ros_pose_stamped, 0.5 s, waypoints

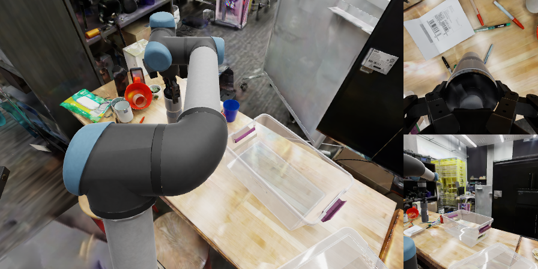R 451 532 258, -1 -1 -100, 42 91 -1, 66. Camera -1 -1 848, 49 41 -77, 64 -77 0
pose: {position: {x: 0.4510, y: 0.5324, z: 0.2579}, orientation: {x: -0.216, y: -0.976, z: 0.003, w: 0.002}}
gripper: {position: 0.0663}

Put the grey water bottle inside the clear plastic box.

pose: {position: {x: 0.5168, y: 0.3876, z: 0.3616}, orientation: {x: -0.332, y: -0.943, z: 0.001, w: 0.000}}
gripper: {position: 0.0267}
